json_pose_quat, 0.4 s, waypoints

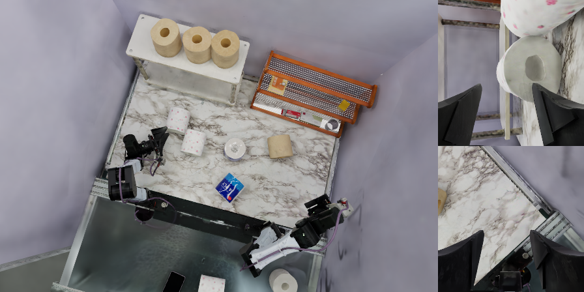R 161 -456 300, 50 -48 -72, -69 -72 0, 68. L 342 287 101, 60 -79 -13, -22 0 -98, 72. Camera 98 -43 1522, 17 4 -98, 25 -97 0
{"right": {"position": [0.161, -0.456, 0.300], "rotation": [0.138, 0.862, -0.345, 0.345], "gripper": 0.068}, "left": {"position": [0.342, 0.287, 0.101], "rotation": [0.157, -0.302, 0.690, -0.639], "gripper": 0.072}}

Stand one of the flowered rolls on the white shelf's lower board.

{"right": {"rotation": [0.138, 0.862, -0.345, 0.344]}, "left": {"position": [0.347, 0.273, 0.099], "rotation": [0.165, -0.296, 0.691, -0.638], "gripper": 0.073}}
